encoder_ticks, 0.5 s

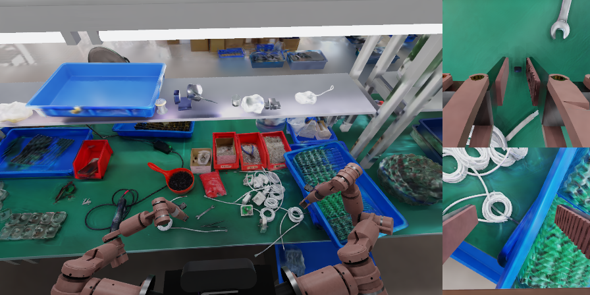R joints -63 44 114 -126 68 136 -4, 395 -447 192, 32 -1 -95, 62 -76 22, 81. L joints -116 -88 141 -109 -19 99 -28, 405 173 22, 21 -21 -96, -71 -71 0, 20. Camera -100 3 1200, 64 -3 -77, -5 -100 0
1336,2543,3345,612,2817,3600,2002,81,732,1050,3648,803,1835,3171,1725,20

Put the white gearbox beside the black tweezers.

1336,2543,3345,612,2817,3600,2002,81,691,1066,3620,641,1768,3334,1664,22
